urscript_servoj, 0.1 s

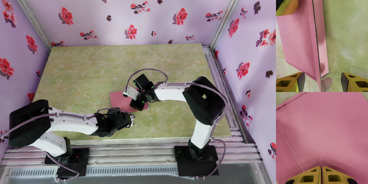R joints 42 100 54 -14 -16 -22, 264 -4 42, 16 53 -83, 94 -34 -3, 0. L joints -70 85 34 -14 -38 29, 195 76 42, 69 -9 -72, -73 -3 -69, 46. Camera -181 -34 848, 54 0 -84, -2 -100 -1
servoj([0.7313, 1.7480, 0.9421, -0.2436, -0.2784, -0.3903]) # right
rq_move(255) # right
servoj([-1.2210, 1.4920, 0.5911, -0.2435, -0.6656, 0.5079]) # left
rq_move(129) # left

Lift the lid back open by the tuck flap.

servoj([0.6760, 1.6206, 0.9589, -0.3890, -0.2785, -0.4348]) # right
servoj([-1.2186, 1.4937, 0.5947, -0.2356, -0.6630, 0.5067]) # left
rq_move(130) # left
